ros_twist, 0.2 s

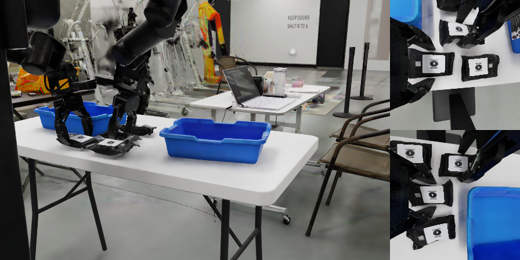R 365 35 14, 0 24 -97, 100 1 0, 73. L 260 126 11, 0 -24 -97, -100 3 0, 87. Camera -666 -821 382, 85 46 -25, 48 -88 0

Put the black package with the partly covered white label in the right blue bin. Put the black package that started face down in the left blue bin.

right_twist: {linear: {x: 0.004, y: 0.001, z: 0.003}, angular: {x: 0.00, y: 0.00, z: 0.00}}
right_gripper: {position: 0.032}
left_twist: {linear: {x: 0.000, y: 0.000, z: 0.000}, angular: {x: 0.00, y: 0.00, z: 0.00}}
left_gripper: {position: 0.047}
